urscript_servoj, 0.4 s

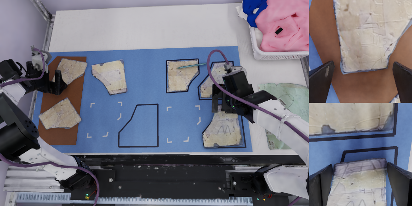R joints 24 83 44 -26 12 21, 279 -208 37, 46 0 -89, 0 -100 0, 82. L joints 36 108 66 -17 34 44, 383 490 32, 66 -21 -72, -31 -95 0, 88. Camera 4 6 849, 33 7 -94, 3 -100 -7
servoj([0.4117, 1.4436, 0.7750, -0.4503, 0.2037, 0.3589]) # right
rq_move(20) # right
servoj([0.6197, 1.8773, 1.1441, -0.2983, 0.5976, 0.7677]) # left
rq_move(1) # left

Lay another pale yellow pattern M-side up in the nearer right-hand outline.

servoj([0.3772, 1.4672, 0.7824, -0.4577, 0.1929, 0.3578]) # right
rq_move(49) # right
servoj([0.6197, 1.8773, 1.1424, -0.2977, 0.5963, 0.7723]) # left
rq_move(0) # left
